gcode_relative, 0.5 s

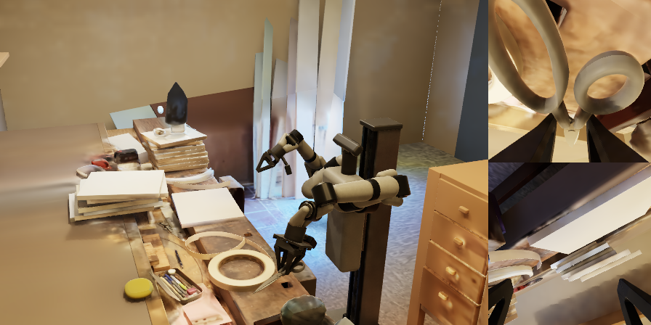R 322 -251 183, 77 3 -63, 31 86 41, 89. L 474 463 149, 36 21 -91, -52 86 -1, 26. Base. Camera 912 1574 913, -26 -90 -34, -96 28 0

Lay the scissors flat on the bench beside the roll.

T1 G91 G1 X0.0 Y0.0 Z0.0 A0.0 B0.0 C0.0 S88.9
T2 G91 G1 X-3.8 Y16.3 Z-45.5 A0.9 B-0.3 C2.7 S0.0
